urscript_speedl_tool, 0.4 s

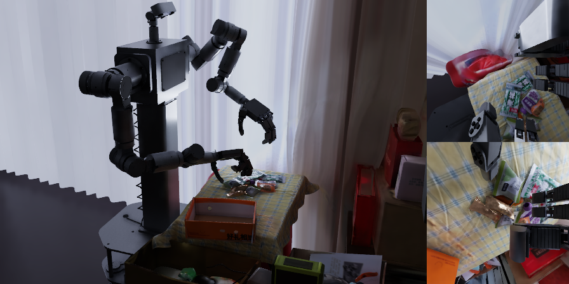R 87 836 1841, 18 98 -12, -96 16 -21, 87, tips -60 -45 148, -86 -145 147, -62 -164 144, -6 -90 64. L 192 702 2026, -28 95 13, 93 30 -22, 98, tips -59 60 142, -81 169 130, -60 197 128, -11 105 33. Camera 897, 0 34 94, 100 0 0

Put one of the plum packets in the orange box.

speedl(in_tool([-0.011, 0.010, 0.060, 0.00, 0.00, 0.00]), a=5) # right
rq_move(75) # right
set_thumb([0.000, 0.000, 0.000]) # right
set_index([0.000, 0.000, 0.000]) # right
set_middle([0.000, 0.000, 0.000]) # right
set_ring([0.000, 0.000, 0.000]) # right
speedl(in_tool([0.000, 0.000, 0.000, 0.00, 0.00, 0.00]), a=5) # left
rq_move(58) # left
set_thumb([0.000, 0.000, 0.000]) # left
set_index([0.000, 0.000, 0.000]) # left
set_middle([0.000, 0.000, 0.000]) # left
set_ring([0.000, 0.000, 0.000]) # left
